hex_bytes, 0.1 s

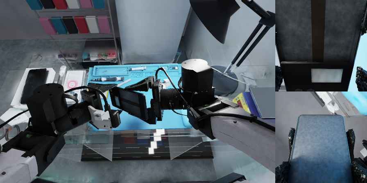R -25 405 194, -97 24 8, 13 75 -65, 74. L -72 429 212, 74 36 56, 12 76 -64, 87. Camera 572, -1 87 49, 100 1 0

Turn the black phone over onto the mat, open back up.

8008008008008008005D28058028008008008005C3
